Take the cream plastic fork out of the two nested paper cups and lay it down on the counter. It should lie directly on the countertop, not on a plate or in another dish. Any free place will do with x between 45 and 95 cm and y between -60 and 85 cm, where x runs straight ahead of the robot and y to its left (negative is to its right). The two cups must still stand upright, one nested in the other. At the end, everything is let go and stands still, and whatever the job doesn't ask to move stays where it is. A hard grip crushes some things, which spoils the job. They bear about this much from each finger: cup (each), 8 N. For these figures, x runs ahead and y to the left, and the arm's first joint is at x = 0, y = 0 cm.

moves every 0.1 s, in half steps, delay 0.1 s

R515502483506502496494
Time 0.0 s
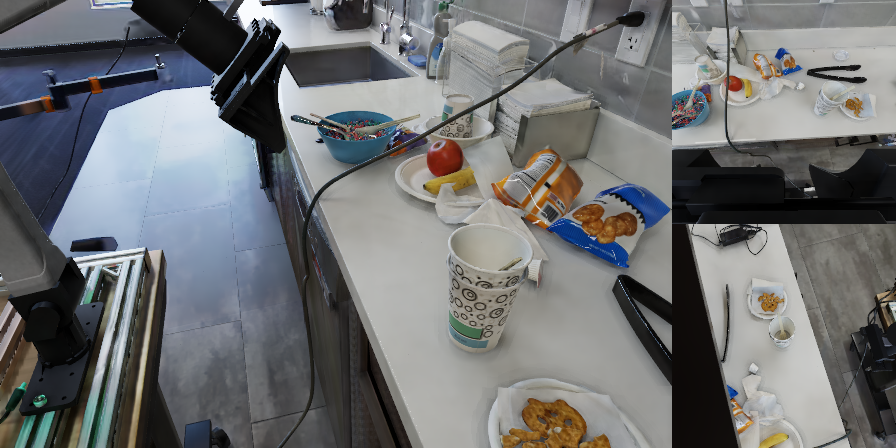C534 R479553386570570514519500402074

R531504465514502490494
R548508446520502485492
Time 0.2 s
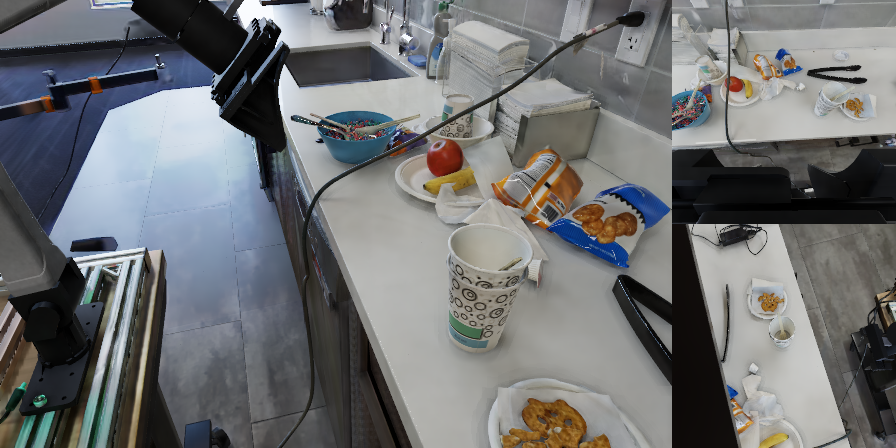C534 R480553385571569515519502402068

R558516438523502483500
R558518452523496483500
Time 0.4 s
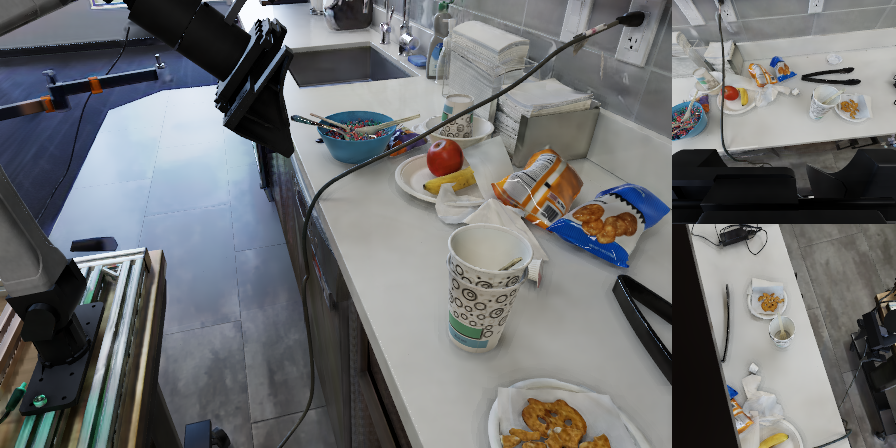C534 R484553379575565515515506401062

R561518458523492481496
R565516458525492481494
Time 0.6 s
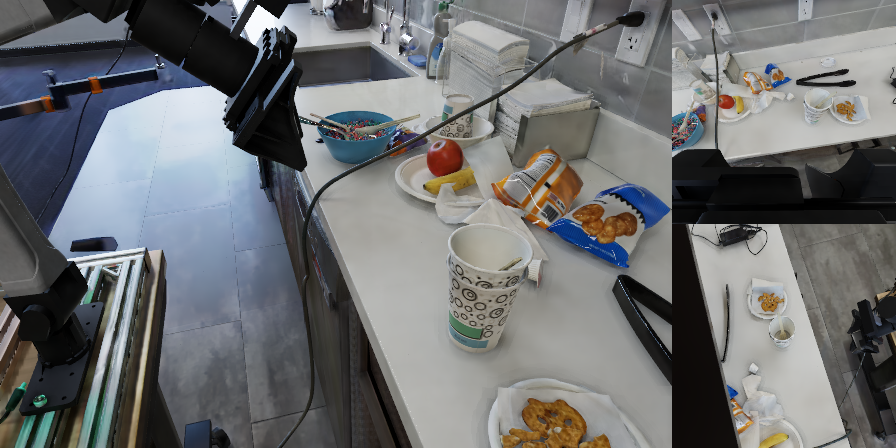C534 R487553375577562516512510401062

R568518452525492479500
R557522466522492485500
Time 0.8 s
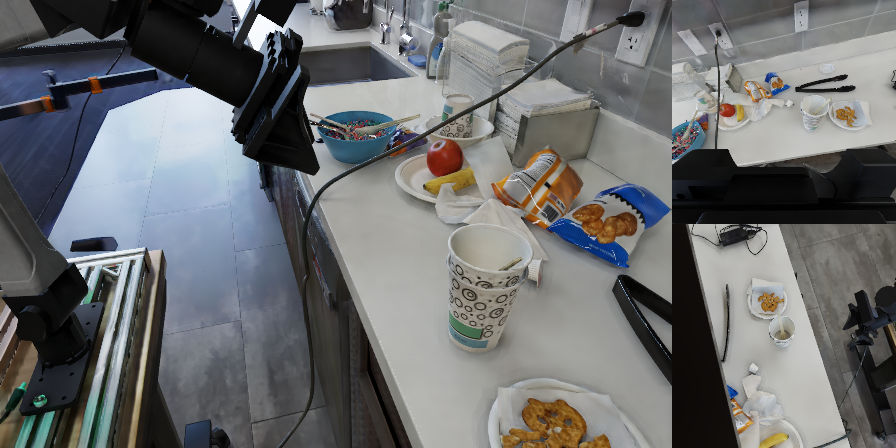C534 R492552369582554520513516402055

R561534466522492489493
R565538462526494489494
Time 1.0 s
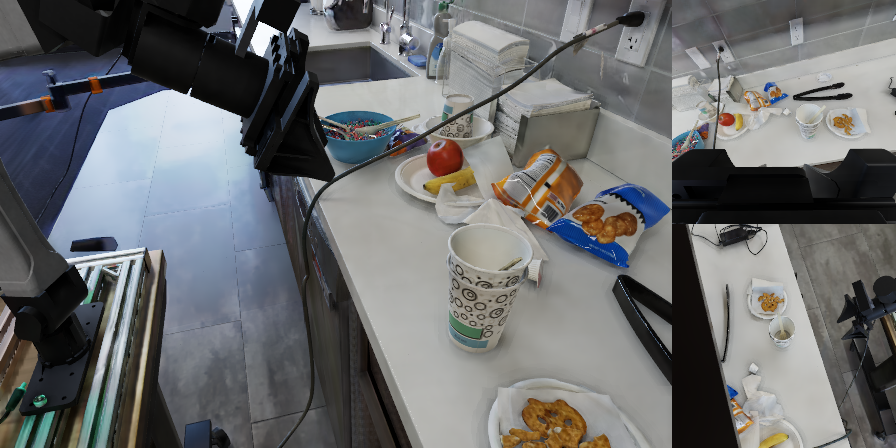C534 R496551365585548522515519403054

R570540448530496489500
R557542456526498493500
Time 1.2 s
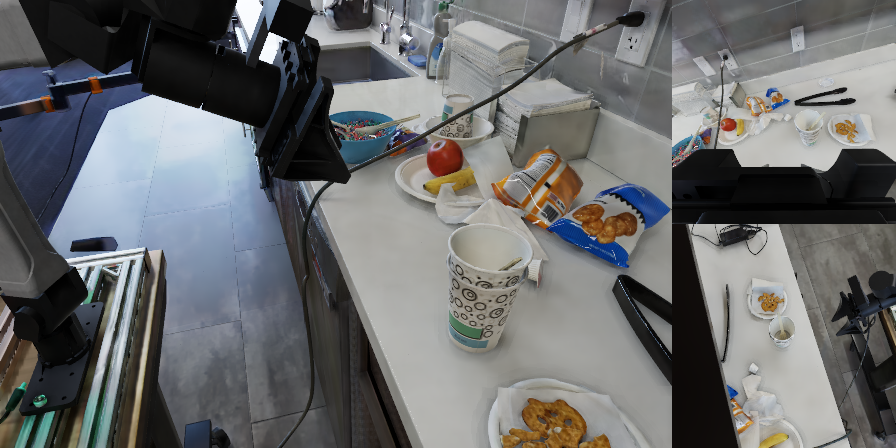C534 R500552361587543525517523404049

R557540458528498493494
R559536460530496489494
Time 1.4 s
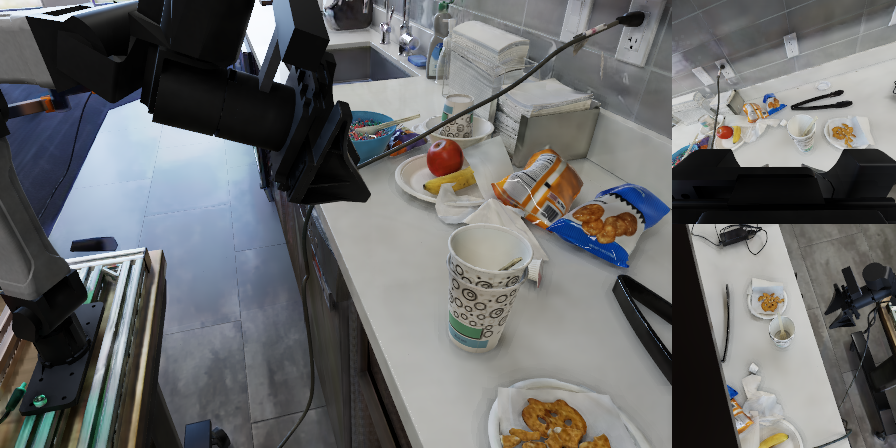C534 R504553357588539526516527405050

R568536448534498487500
R554540452528500493500
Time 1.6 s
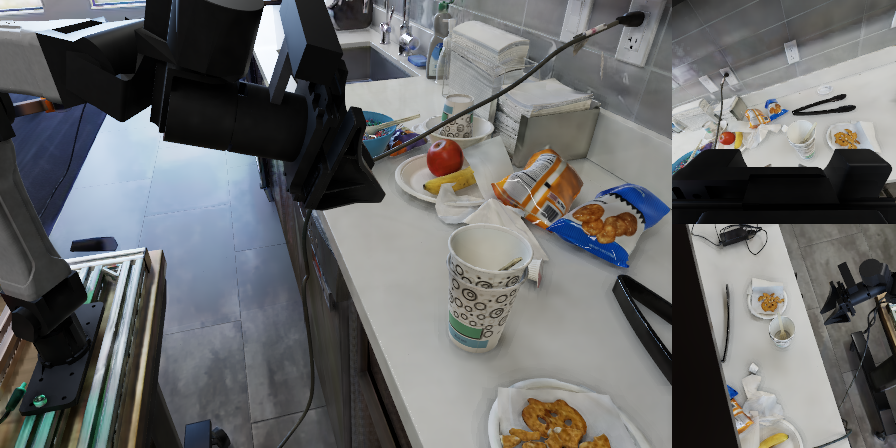C534 R509552353590532529518532407042

R554544452530500493494
R555540456530498491494
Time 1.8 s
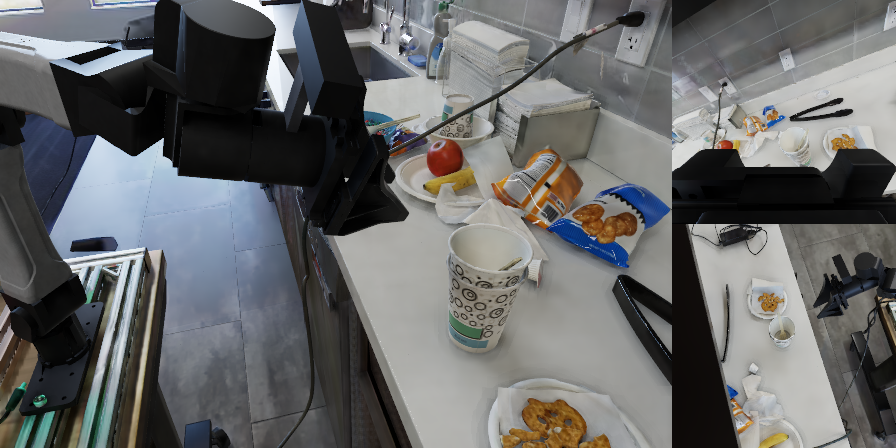C534 R513554348592527529518536409042

R558538450532498489500
R549544454528500493500
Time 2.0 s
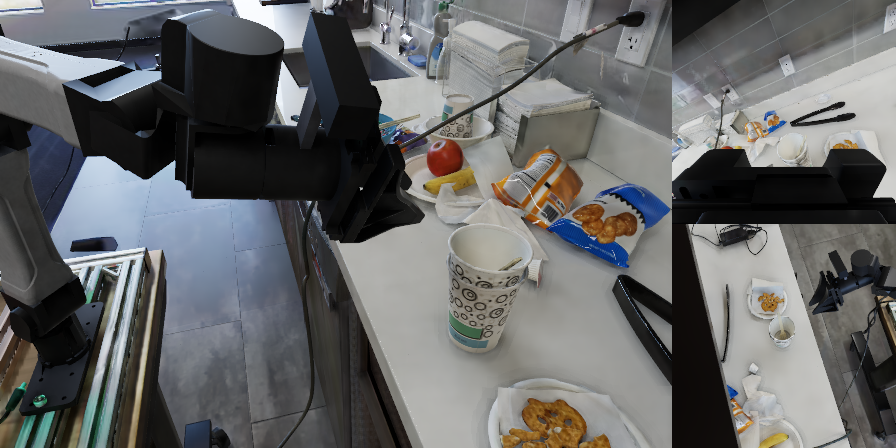C534 R516553346592523530520539410036

R543540463526500495500
R535530473522498495500
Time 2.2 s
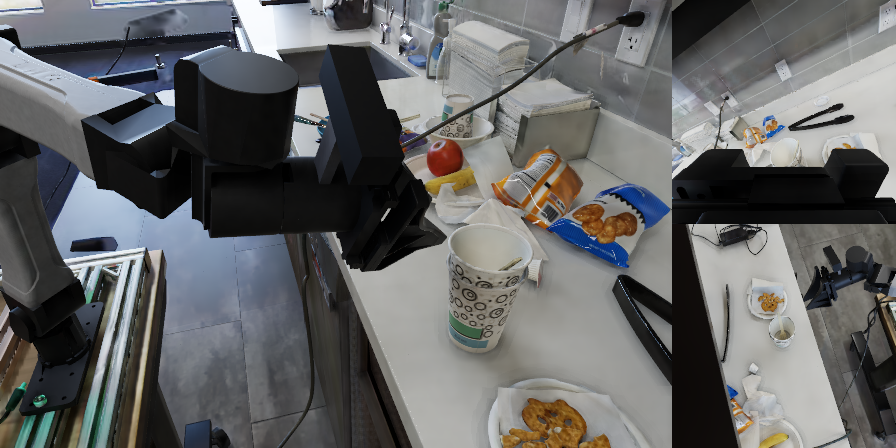C534 R521555341594517531520545413038

R531530475520498495500
R529532473518498497500
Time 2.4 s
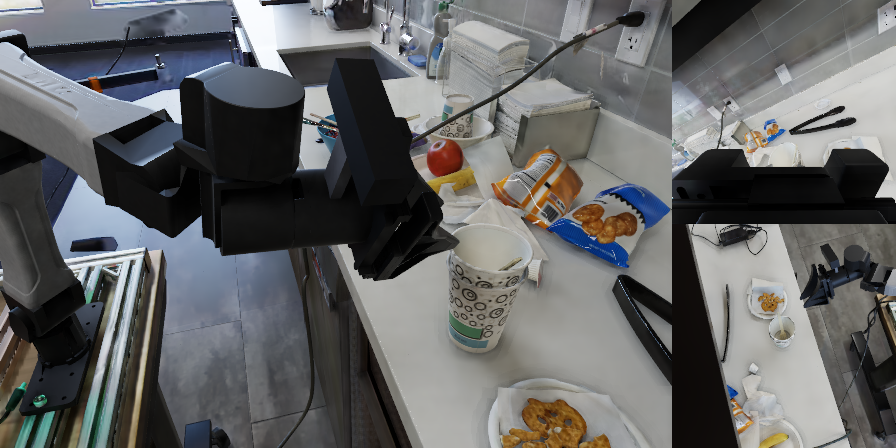C534 R523555339594514532522547415038

R525532475516500499500
R521528479514500500500
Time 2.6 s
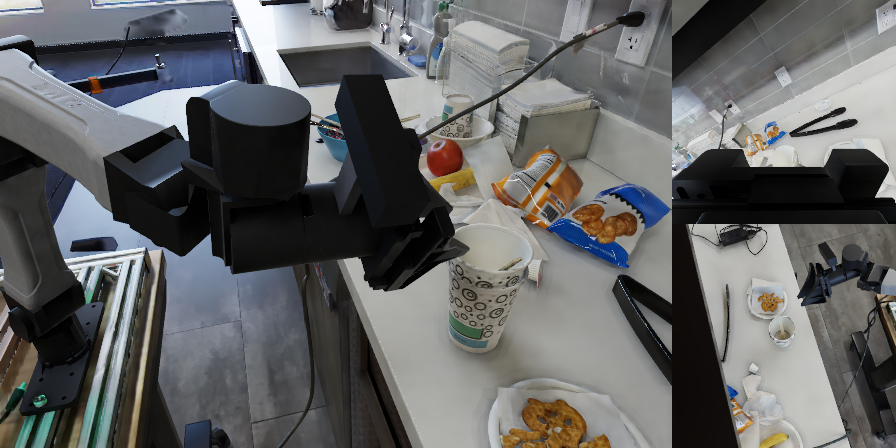C534 R525556338594511532523550416038

R519524481512500500500
R519524481512500500500
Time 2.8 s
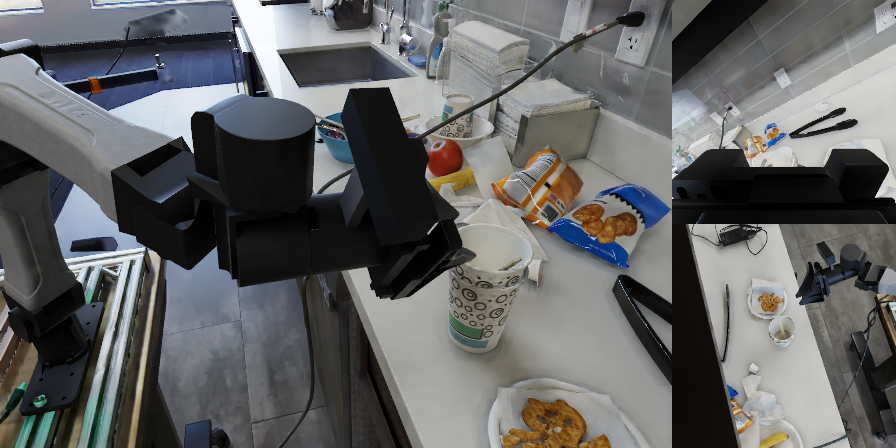C534 R526557337594509532523551417038

R519528477512500502500
R521530475512500502500
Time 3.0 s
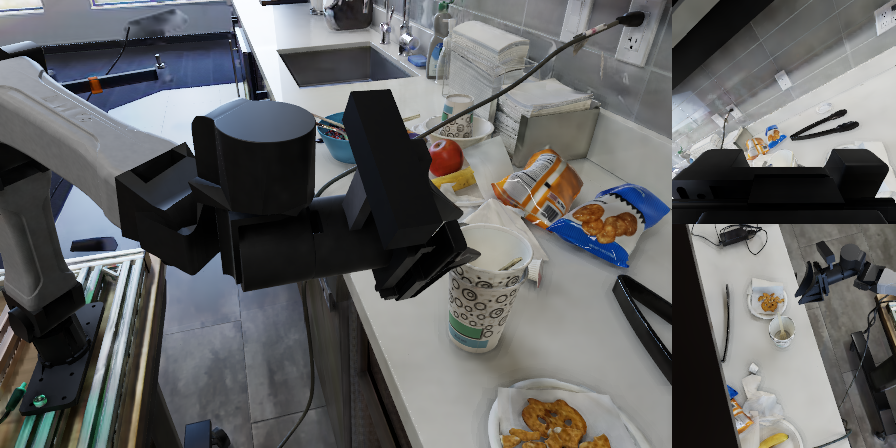C534 R527556336594507532524552418038

R517528479510500504500
R512526486508500504500
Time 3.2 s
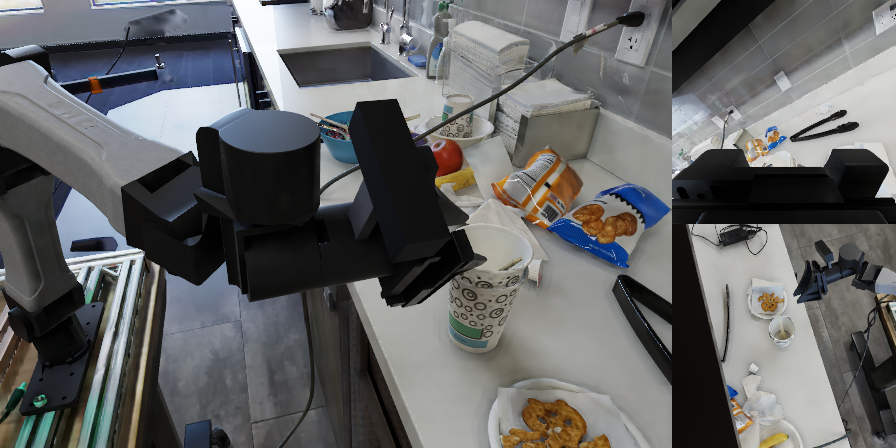C534 R528557335594506532524553419038

R508524490506500504500
R508524490506500504500
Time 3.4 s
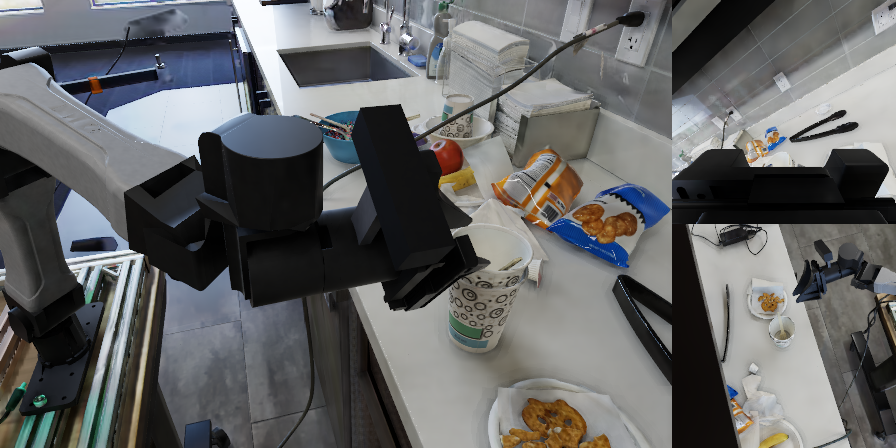C534 R528557335595506532524553419038

R508526490506500506500
R508528490506500506500
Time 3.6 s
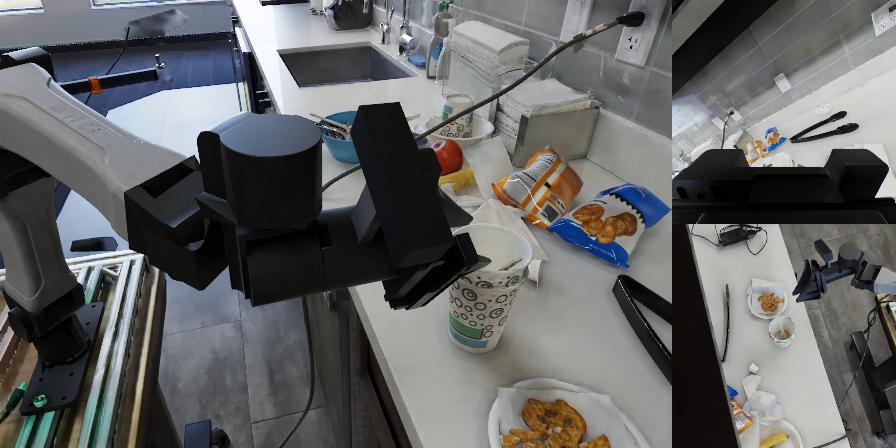C534 R528557334595505532525553419038

R506526490506500506500
R504520494504500504500
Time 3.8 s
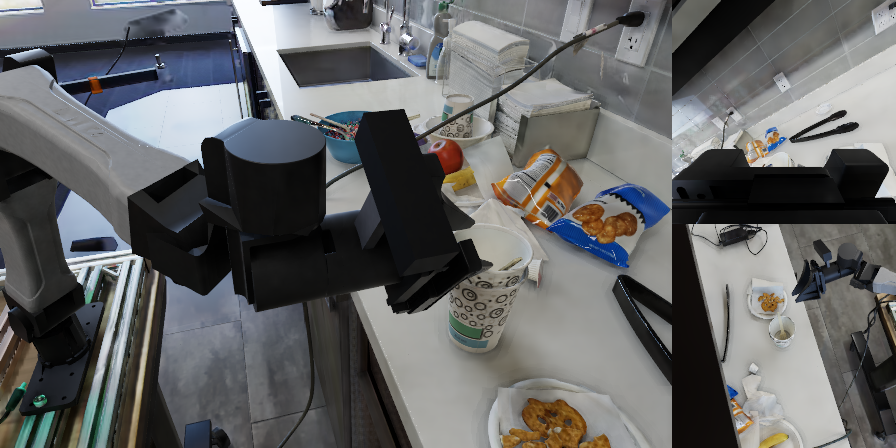C534 R529558334594506532524554419038

R500510498
hold
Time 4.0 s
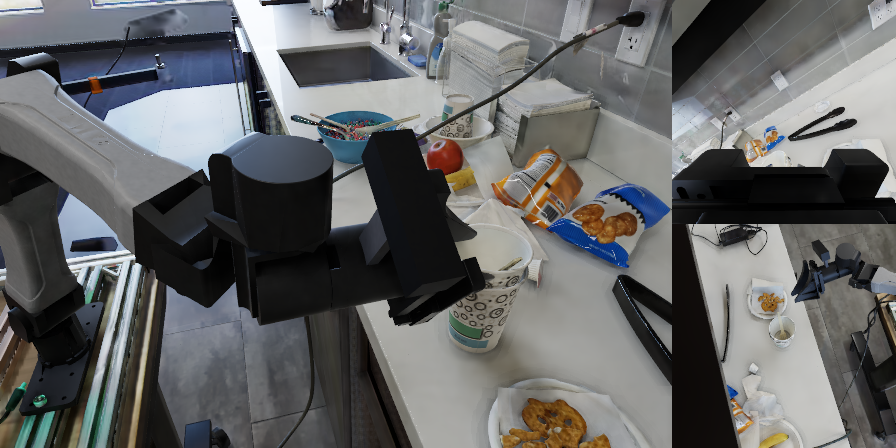C534 R529560333594507532523556420038

hold
hold
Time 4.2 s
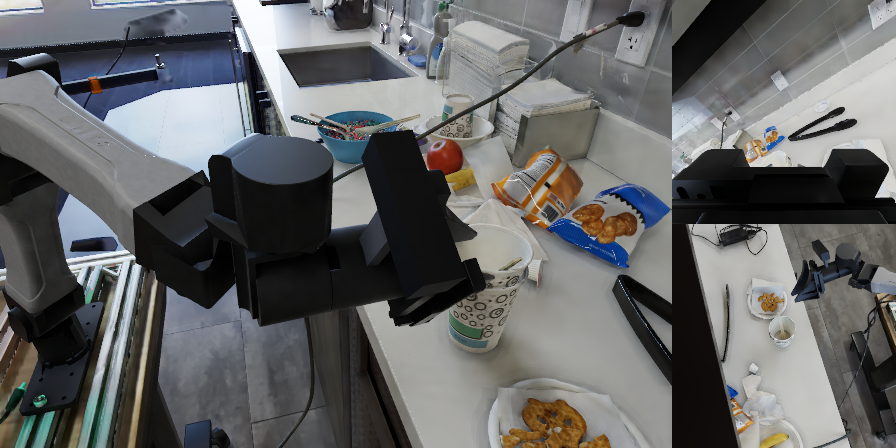C534 R529560333594507532523556420038

hold
hold
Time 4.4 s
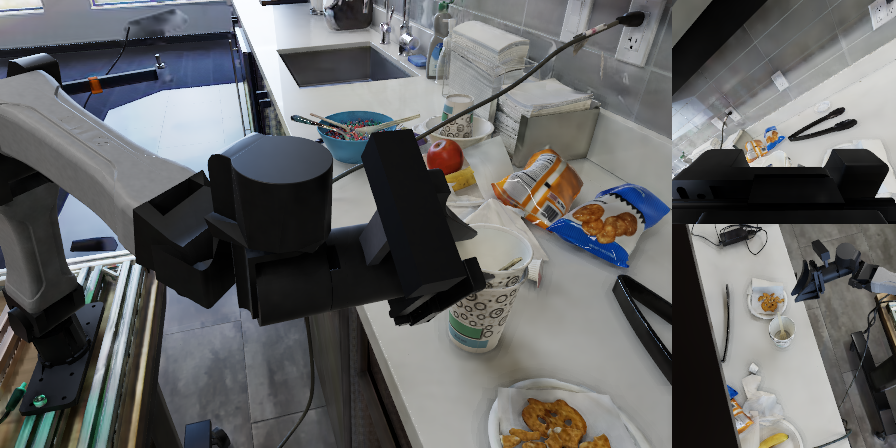C534 R529560333594506532524555420038

R522500505
R546500509498498502500
R573502516
R581512525496500506500
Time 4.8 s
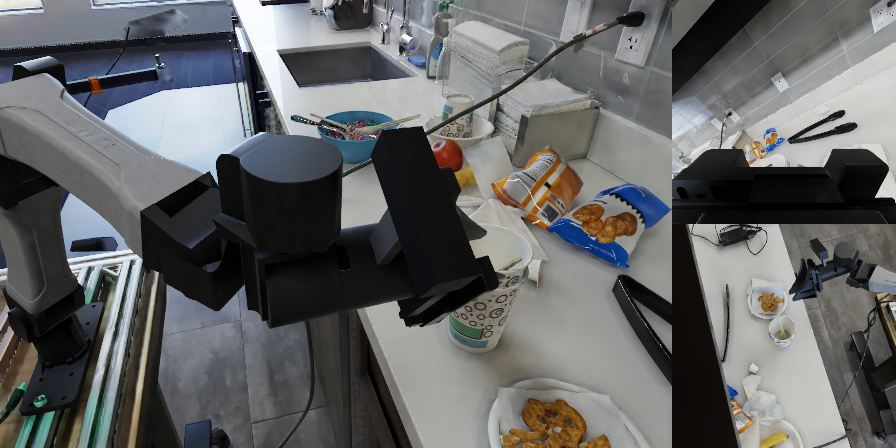C534 R532558332594505533525554420038

R559522528498500510500
R541540529501502516500
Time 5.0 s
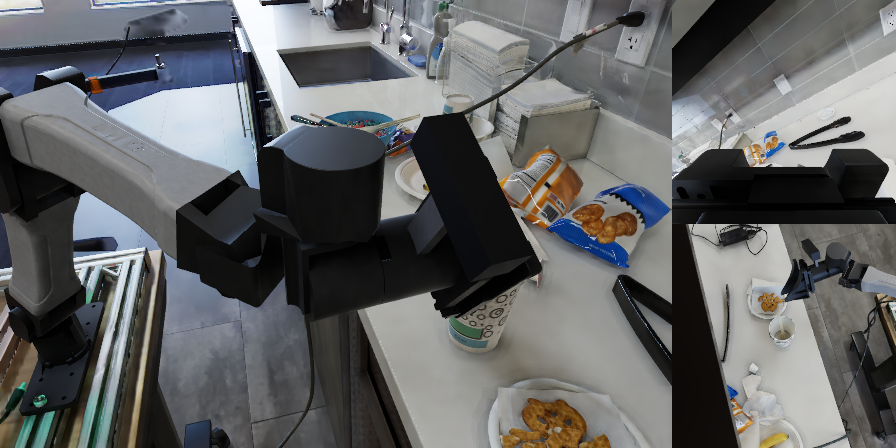C534 R539557335594504535528553420038

R527550521501506518500
R525552517499506520500
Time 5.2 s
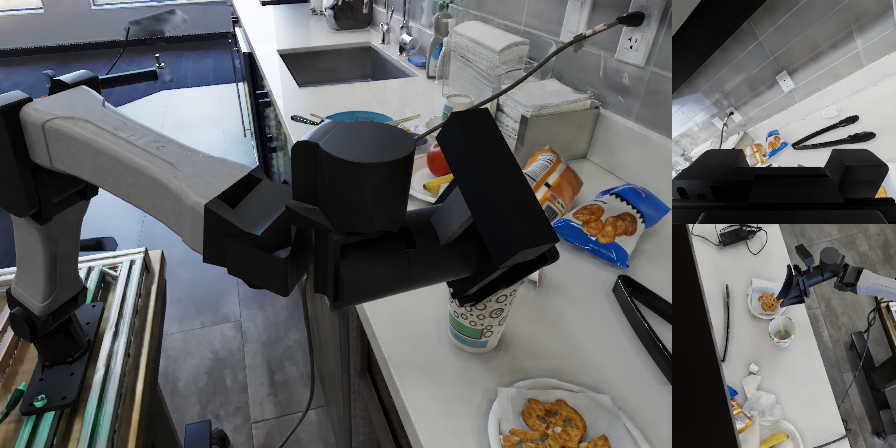C534 R541559338593505536528553420038

R518544509499506516500
R512542512499506516500
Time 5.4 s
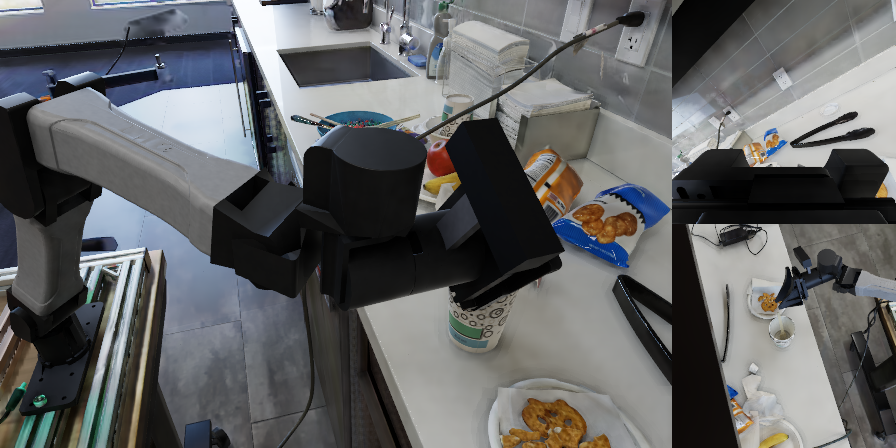C534 R542561339593507535526554420038

R509540516499504516500
R506540514499504516500
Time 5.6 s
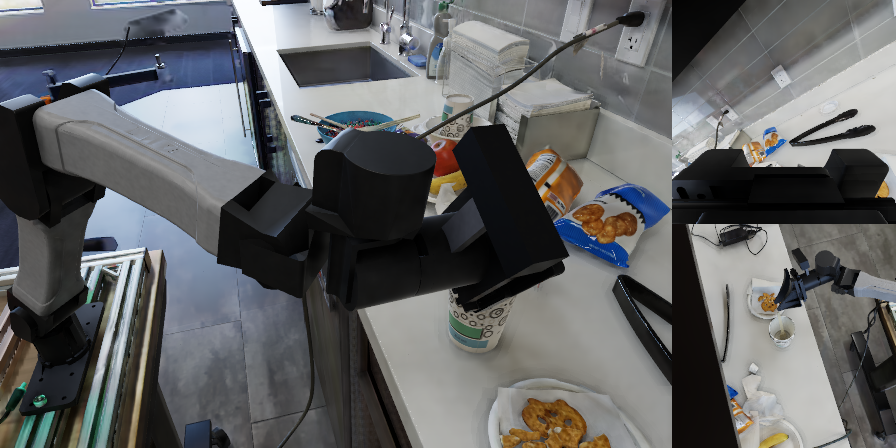C534 R543562339593509535525555420038

R504544514499504516500
R502542512498504514500
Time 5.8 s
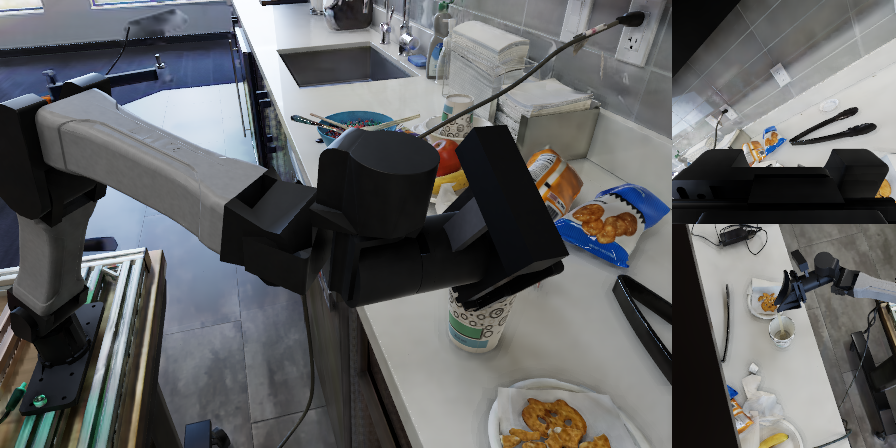C534 R543563340593510535524555420038

R502546512499504516500
R500550514501504516500
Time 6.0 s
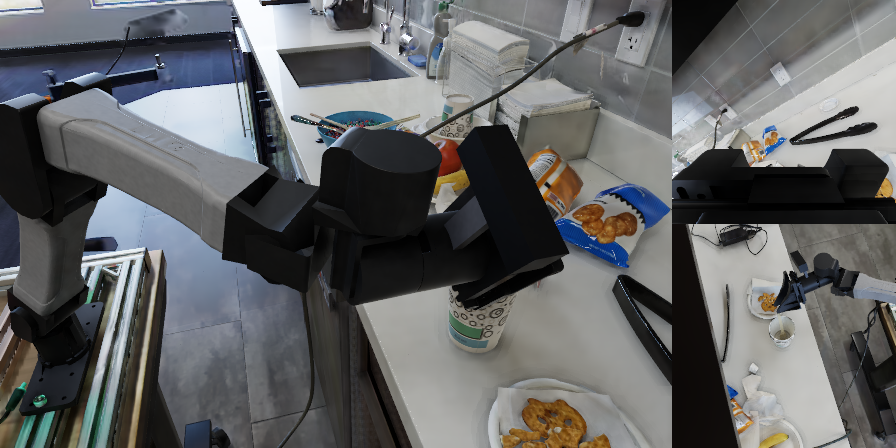C534 R544563341593510535524555420038

R498552514501504518500
R498550512501504516500
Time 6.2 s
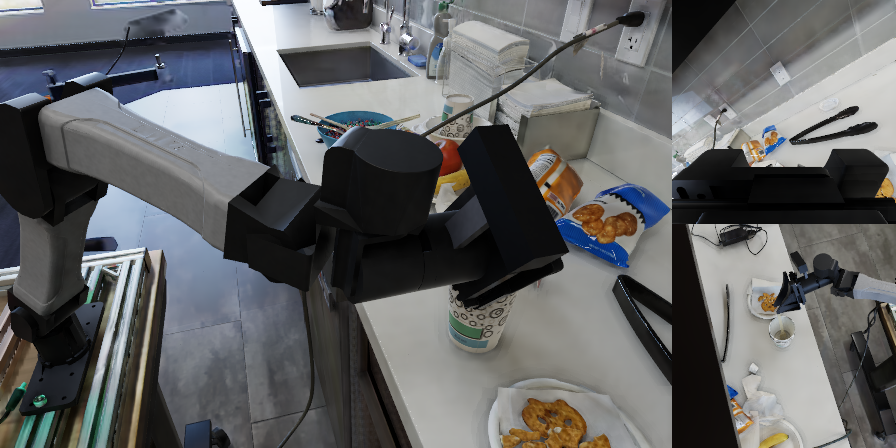C534 R544564341593511535524555420038

R498542508501504516500
R498538506500504514500
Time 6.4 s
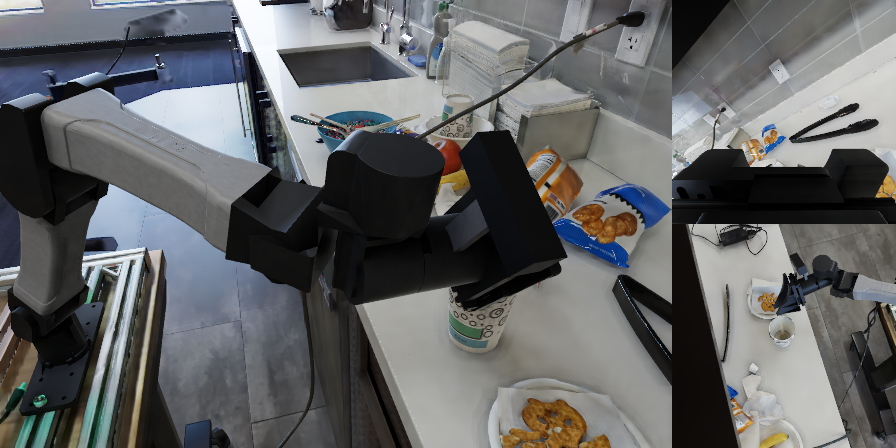C534 R544565342593512535523556420038

R498538506498504514500
R498536506498504512500
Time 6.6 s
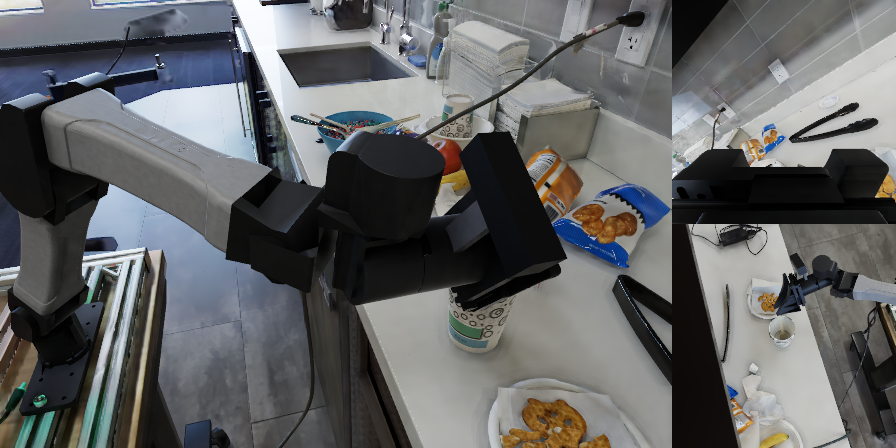C534 R544565342593512535522556420038

R496534506500502512500
R496524504500502510500
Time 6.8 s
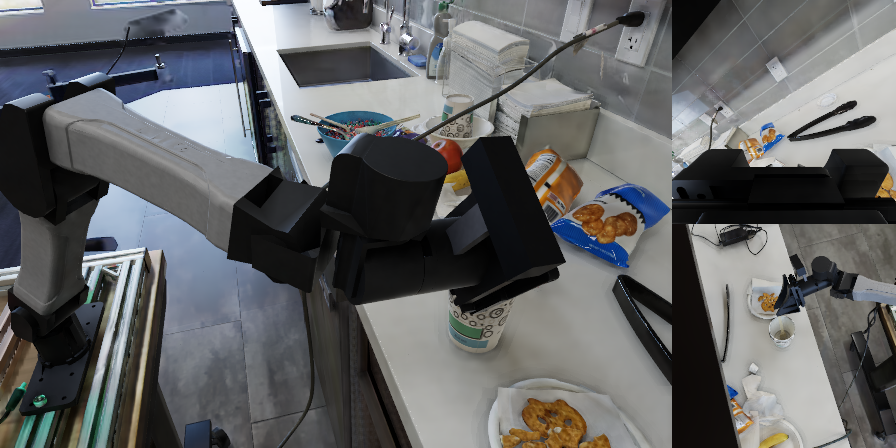C534 R544568342593514534520556420038

R498510500
hold
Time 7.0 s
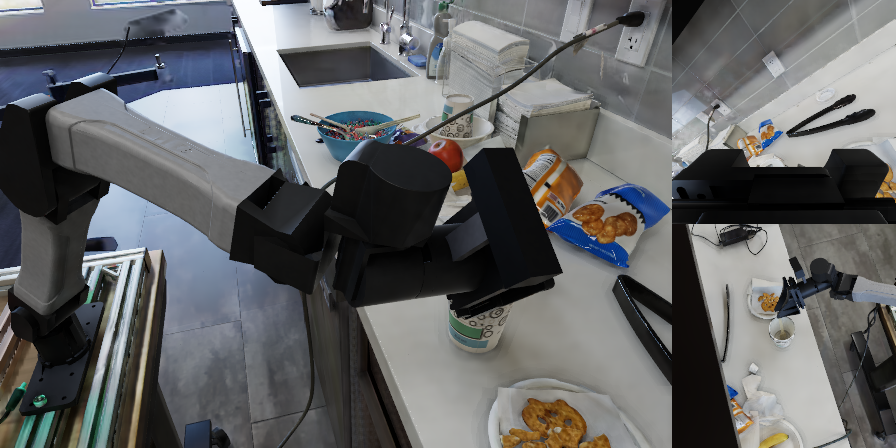C534 R544570343593517533518557420038

hold
R500494500
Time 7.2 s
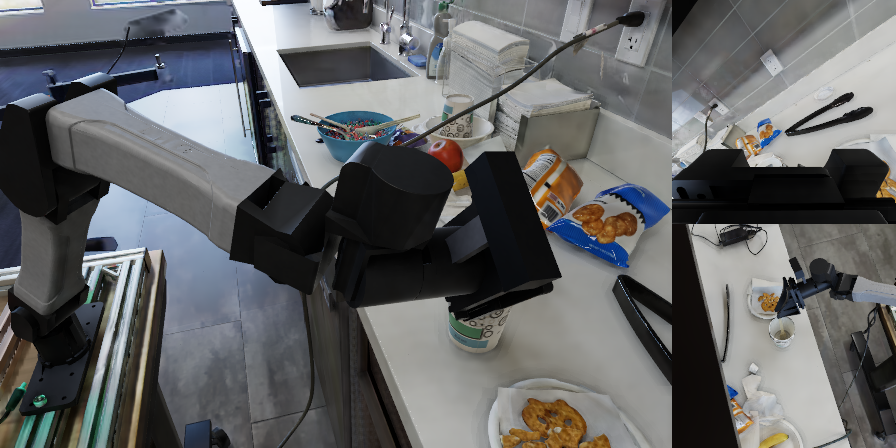C534 R544570343593518533517557420038

R500494500
R500494500
R500494500
R500494500
R500494500
R500494500
R500494500
R500494500
R500494502
R502494500
R502494500
R500494500
R502494500
R502494500
R502494500500500498462
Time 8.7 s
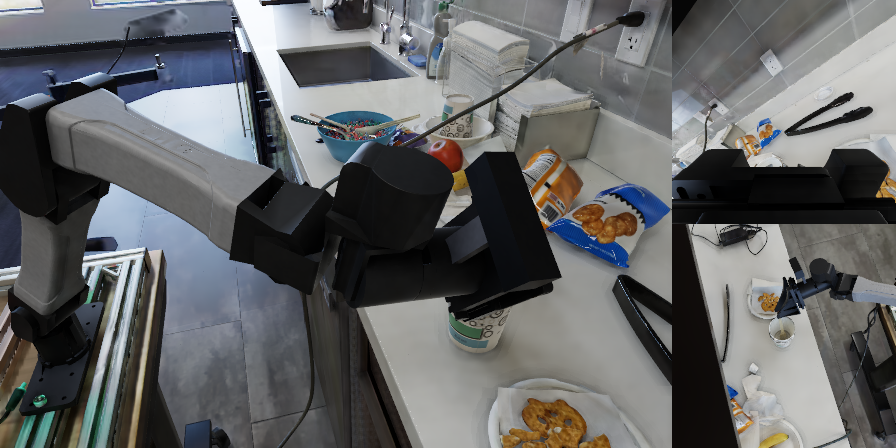C534 R544571343593519533517557420038

R502494500500500498462
R502494500500500498476
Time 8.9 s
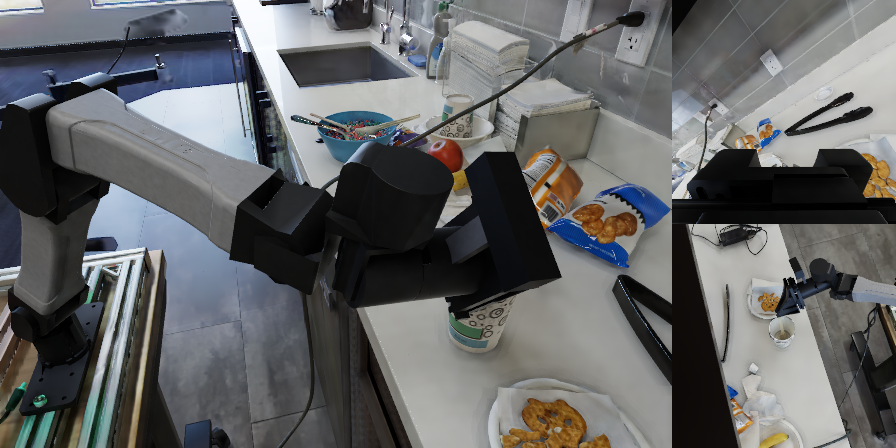C534 R544571343593519533517557420013

R502494500
R500496500
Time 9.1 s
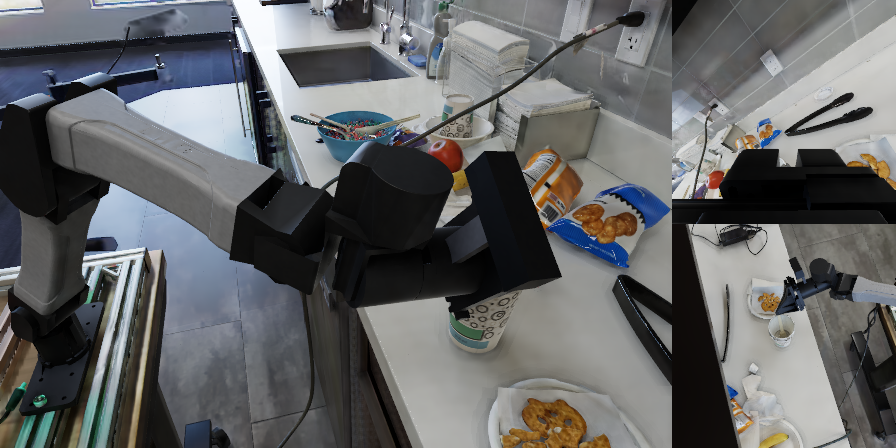C534 R544570343593518533517557420000

R500496500
hold
